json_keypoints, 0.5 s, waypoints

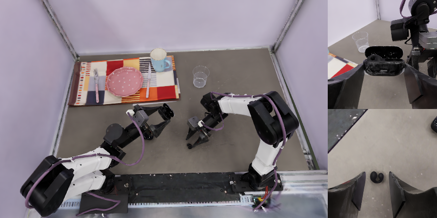R 170 -53 50, -49 75 -43, 84 54 0, 41. L 226 64 200, 55 -82 15, -82 -56 -8, 67. Camera -179 29 951, 50 3 -87, -1 -100 -5
{"right": {"points": [228.9, -143.5, 102.4, 144.4, -69.6, 50.3, 195.5, -36.3, 50.1]}, "left": {"points": [160.9, 162.8, 182.7, 190.5, 39.4, 196.8, 262.5, 88.4, 203.9]}}

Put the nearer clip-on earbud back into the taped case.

{"right": {"points": [228.7, -145.2, 71.5, 144.5, -70.1, 20.3, 196.5, -37.2, 20.0]}, "left": {"points": [160.9, 162.8, 182.7, 207.3, 50.8, 198.4, 245.7, 76.9, 202.2]}}
